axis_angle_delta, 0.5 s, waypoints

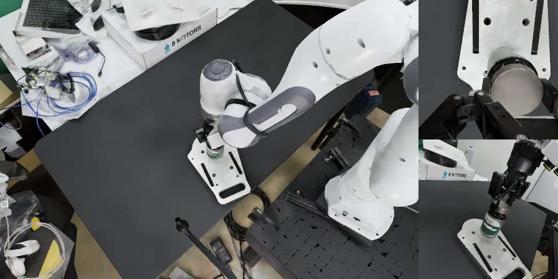R 428 185 149, -1 0 -100, 34 94 0, 55. Camera 118 527 1034, 32 -33 -89, -71 -70 0

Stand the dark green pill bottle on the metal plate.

position: -0.4 0.5 -1.8; rotation: 0.39 -0.76 0.52 0.3; gripper: 1.5
